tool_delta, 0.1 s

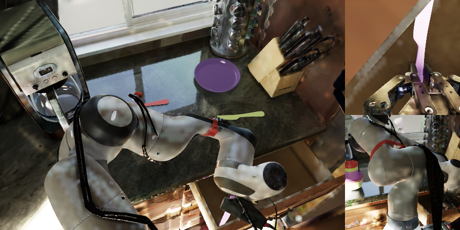R 224 967 359, -9 97 22, -89 -18 42, 17. Camera 1007, 0 80 60, 100 0 0

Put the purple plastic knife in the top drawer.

R500502500500500499486
